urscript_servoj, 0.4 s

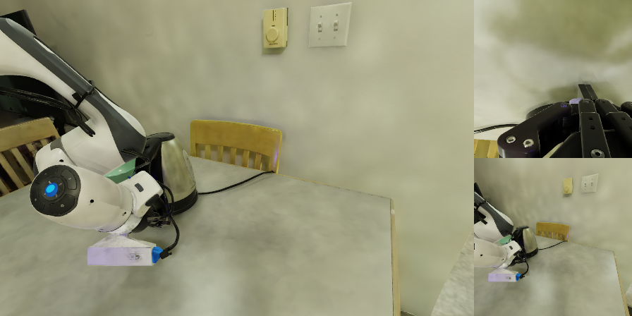R joints 11 33 -14 -126 127 152 -147, 585 -18 16, 58 27 -77, -41 91 1, 1. Camera 278 -465 443, 77 46 -45, 48 -87 -7
servoj([0.1975, 0.5743, -0.2507, -2.1928, 2.2120, 2.6575, -2.5588])
rq_move(252)

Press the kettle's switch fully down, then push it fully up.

servoj([0.1980, 0.5539, -0.2492, -2.2051, 2.1999, 2.6652, -2.5525])
rq_move(254)
